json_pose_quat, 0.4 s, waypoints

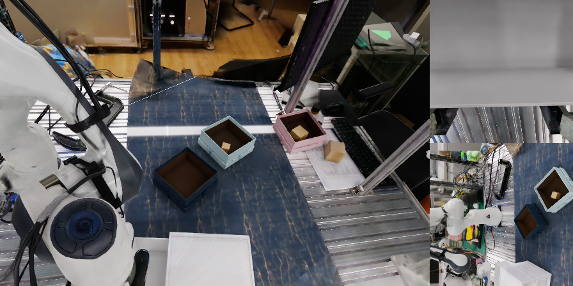R 239 -369 139, 1 1 -100, -17 -99 -1, 81. Camera 317 -508 773, 22 63 -74, 97 -17 15
{"arm": {"position": [0.239, -0.369, 0.139], "rotation": [0.003, -0.996, 0.086, -0.003], "gripper": 0.081}}

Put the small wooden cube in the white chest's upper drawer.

{"arm": {"position": [0.237, -0.369, 0.182], "rotation": [0.002, -0.996, 0.086, -0.001], "gripper": 0.082}}
